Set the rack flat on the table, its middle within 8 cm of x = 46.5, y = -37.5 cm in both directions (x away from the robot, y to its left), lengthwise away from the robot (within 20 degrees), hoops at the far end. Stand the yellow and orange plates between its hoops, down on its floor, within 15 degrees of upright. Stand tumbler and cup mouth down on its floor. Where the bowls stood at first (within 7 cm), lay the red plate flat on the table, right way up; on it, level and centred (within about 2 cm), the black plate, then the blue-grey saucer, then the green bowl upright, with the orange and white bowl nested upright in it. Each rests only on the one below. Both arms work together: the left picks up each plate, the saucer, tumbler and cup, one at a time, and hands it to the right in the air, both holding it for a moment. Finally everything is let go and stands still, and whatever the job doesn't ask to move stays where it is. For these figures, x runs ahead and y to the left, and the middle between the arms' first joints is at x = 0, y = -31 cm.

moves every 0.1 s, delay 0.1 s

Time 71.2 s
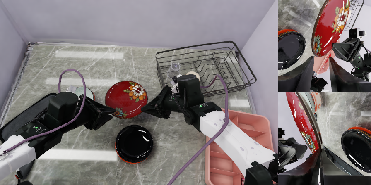C560 R504668328426558534554582480004 L478660321556556561538417541032

R460530451494453493497 L492506496497499502500
R459530451494452495497 L493508498497499502500
R460530450494451498497 L494508498497499502500
R460532451492451501497 L494507498497499502500
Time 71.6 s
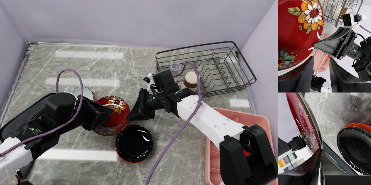C560 R491675322422562505562578502004 L477660321556556561538417541032

R461534452490451503497 L495507497497499502500
R464537458488456504497 L495506498497499501500
R468537461486462504497 L497504498
R477530468487473503497 L498502499
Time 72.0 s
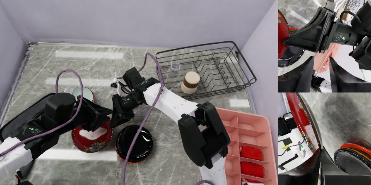C560 R474687318426561472554579528004 L476661321555558561539418543032

R483522475488482501497
R495508477489489500497
R502498479489493500497
R508494477488495499497
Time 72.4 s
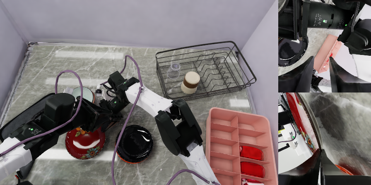C560 R465696318430559460547580537004 L475661320554558560539419543032

R509494476487496498497
R509494477487497498497
R509494478487497498497
R508495479488497497497
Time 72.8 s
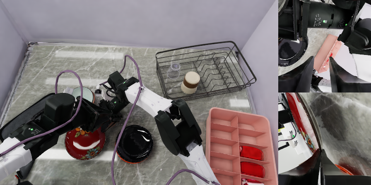C560 R465696317430558459545581537004 L475661320554558560539419543032

R508497482490498497497
R507499485492498496497
R505500490494499497497
R504502494496500497497
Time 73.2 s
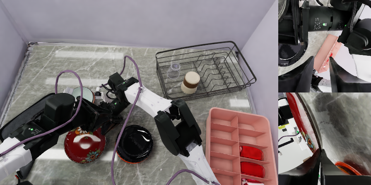C560 R466694314431555453544584533004 L475661320555558560539419543032

R503502497498500498497
R501503500
R501503500
R500503501
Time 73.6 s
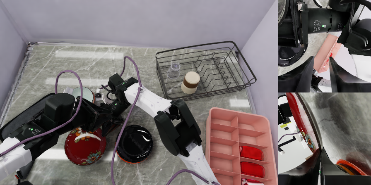C560 R467694312432554452545584530004 L475661320554558560539419543032

R500502501
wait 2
R497508507506503498497
R495515512511506497497
R498519507511505496497
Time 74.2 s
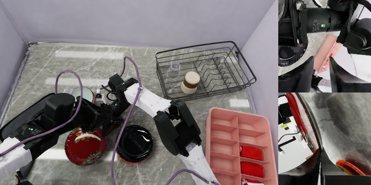C560 R467695312431555452545584530004 L475661320554558560539419544032

R501518502509505495497
R501507501507503497497
R500499502506503498497
R499492505506502499497
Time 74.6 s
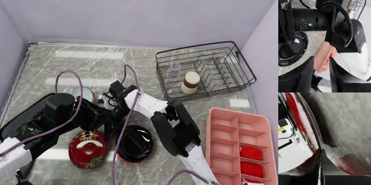C560 R468703310433558454550581530004 L475661320554558560539419544032

R500492505506502499497
R500492505506502499497
R500492506506502499497
R500492505506502499497
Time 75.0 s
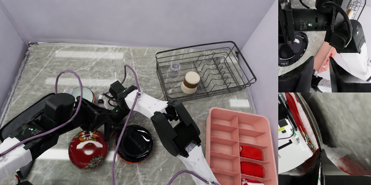C560 R468704310433558454550581531004 L475661320554558560539419544032

R500492505506502499497
R499492505506502499497
R499492506505502499497
R498494504503501500497
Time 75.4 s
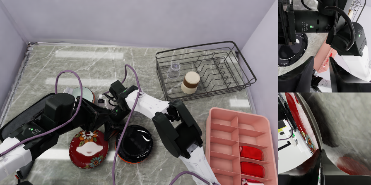C560 R468703311433561457551579533004 L475661320555558560539419543032

R499497502
hold
hold
hold
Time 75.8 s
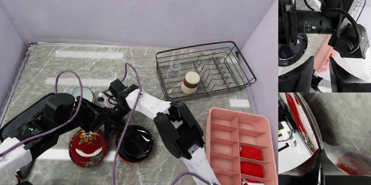C560 R468702312433562459552578534004 L475661320555558560539419543032

R499499499499500500514 L497512490494503507500
R499499500499500500512 L495524481489506513500
R499499500499500500510 L493534469481511522500
L493539460476515528500
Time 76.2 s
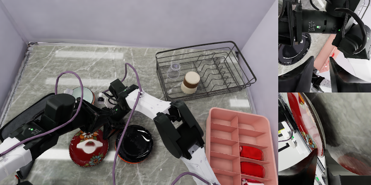C560 R468701312433562459552579534016 L474665318552565555545424548032

R505496500499499500500 L496538457474519532500
R511492499498498499500 L496538452473522533500
R518481501497498498500 L496535454474522532500
R523470505497498498500 L495531459477521530500
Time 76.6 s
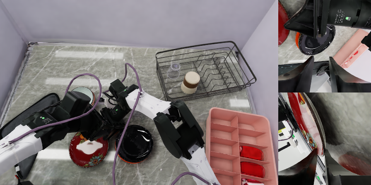C560 R469701311434561457552579533016 L475673309542584533567446551032

R525459516501506498500 L498522471484516523500
R527454527505514497500 L501515481489512516500
R536456530506525495500 L499508488494508511500
R544465528505534492500 L497504492496505508500
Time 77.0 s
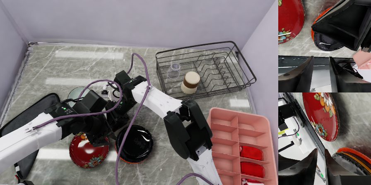C560 R474687314431561461552579531016 L477679303530594515582466547032

R553481522502540490500 L495502493497504507500
R555491521501544490500 L495502493498503506500
R553499517501542491500 L496502494498503506500
R550502514500539492500 L496502494498503506500
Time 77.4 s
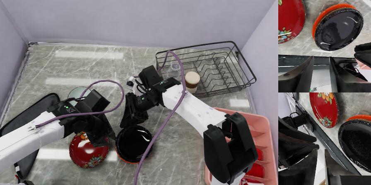C560 R492674315424565490564576507016 L477680302528595514583468546032

R540507510501529494500 L496502495498503505500
R533511507501521494500 L496502496498502504500
R521516508501513494500 L497501497
R513519509500508494500 L498500498
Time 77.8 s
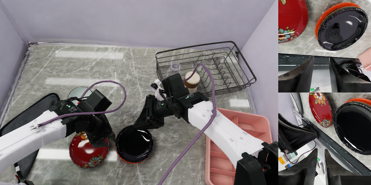C560 R501670313424565506565576494016 L476680301525596512585472544032

R508520511500506494500
R507520510500505494500
R508520510500505494500
R508521510501505494500
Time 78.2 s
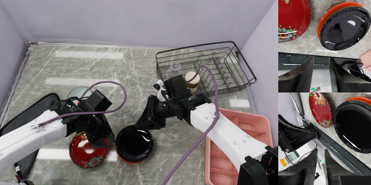C560 R502670313425565508565576492016 L476680301524597511586474544032

R507519509500504495500
R505516507500503496500
R502510504499502497500
R501506501
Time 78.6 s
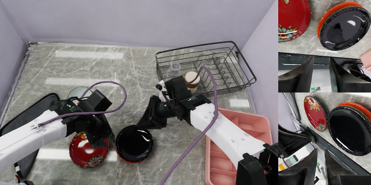C560 R504675315428569511568573490016 L476680301524597511586474544032

hold
hold
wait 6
L508504502503499497500
L514509503504498494500
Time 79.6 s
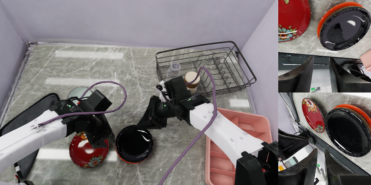C560 R504675315429569511569572490016 L476680301524596511586474544032

L519520499505497493500
L519531493504497493500
L515537490502498495500
L512538492501499497500
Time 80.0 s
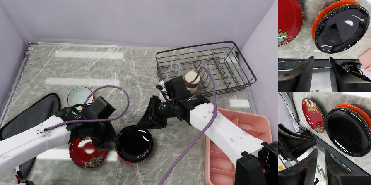C560 R504675315429569511569572490016 L481687298529595514585468543032

L508533496500499499500
L505532497
L500527496498499502500
L497522495498499503500
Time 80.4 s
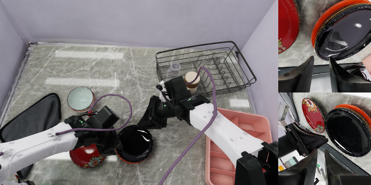C560 R504675315429569511568572490016 L483695297530594514584467542032

L497515496498499502500
L496512496498499502500
L495510495498499502500
L495510495498499502500
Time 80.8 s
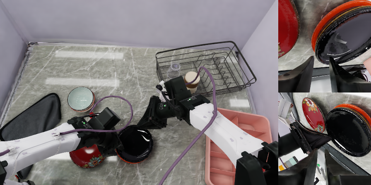C560 R504675315428569511568572490016 L484697297530594514584467542032

L495510495498498502500
L494510495498498503500
L495509495498499503500
L497506497
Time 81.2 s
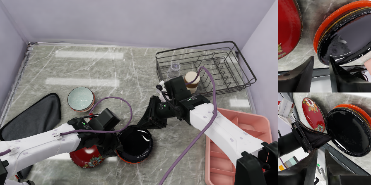C560 R504675315428569511568572490016 L483698296529595513584469543032

L498503498
L498501499
hold
hold
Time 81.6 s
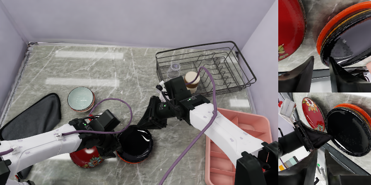C560 R504675315429569511568572489016 L482699296527595512585470544032

hold
L500499500500500500468
L500499500500500499468
L500499500500500500479
